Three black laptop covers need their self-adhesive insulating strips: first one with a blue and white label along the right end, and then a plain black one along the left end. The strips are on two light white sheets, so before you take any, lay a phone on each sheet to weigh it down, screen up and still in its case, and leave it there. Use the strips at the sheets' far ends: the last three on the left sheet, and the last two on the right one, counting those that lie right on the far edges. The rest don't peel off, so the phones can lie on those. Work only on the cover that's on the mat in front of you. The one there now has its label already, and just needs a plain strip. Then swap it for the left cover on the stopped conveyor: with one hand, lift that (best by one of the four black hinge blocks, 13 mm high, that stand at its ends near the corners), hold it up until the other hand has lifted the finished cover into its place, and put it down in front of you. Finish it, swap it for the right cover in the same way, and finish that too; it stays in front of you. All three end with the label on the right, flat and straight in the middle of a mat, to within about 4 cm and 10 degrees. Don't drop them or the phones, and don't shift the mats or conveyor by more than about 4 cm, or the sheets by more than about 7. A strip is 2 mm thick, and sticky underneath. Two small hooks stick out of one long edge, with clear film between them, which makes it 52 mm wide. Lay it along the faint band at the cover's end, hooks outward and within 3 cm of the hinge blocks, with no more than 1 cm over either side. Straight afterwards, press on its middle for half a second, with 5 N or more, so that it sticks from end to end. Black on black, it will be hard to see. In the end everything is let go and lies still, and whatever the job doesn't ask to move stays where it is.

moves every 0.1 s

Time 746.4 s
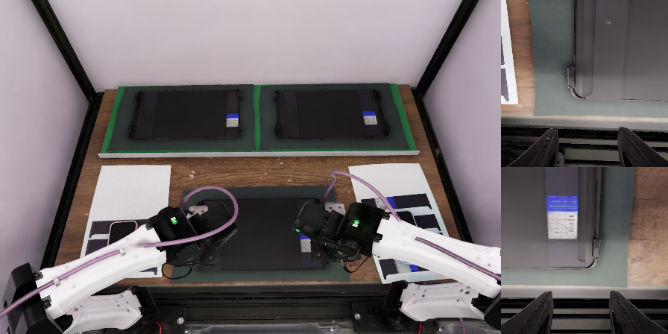C557 R542709324501597524600499502039 L466709322497597524600502504040

L502499501
L502499501
hold
L502499501
hold
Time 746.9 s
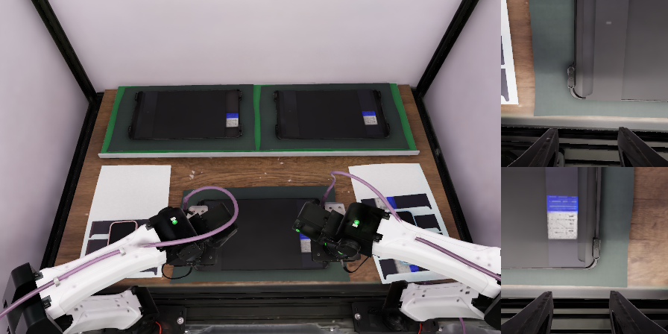C557 R542709324501597524600499502039 L466709322497597524600502504040

hold
hold
hold
hold
hold
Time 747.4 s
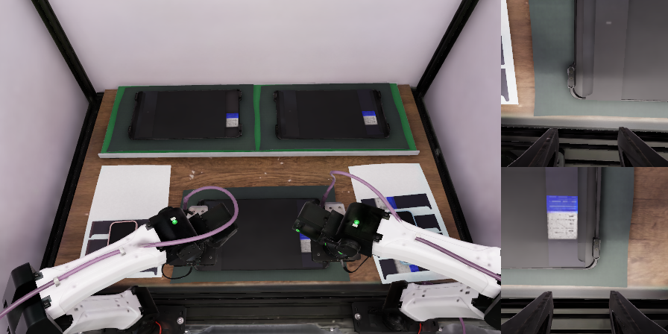C557 R542709324501597524600499502039 L466709322497597524600502504040

hold
hold
hold
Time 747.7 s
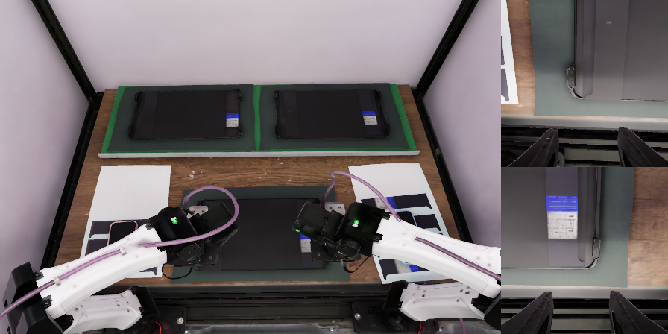C557 R542709324501597524600499502039 L466709322497597524600502504040

L502499500
hold
hold
hold
hold
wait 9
done
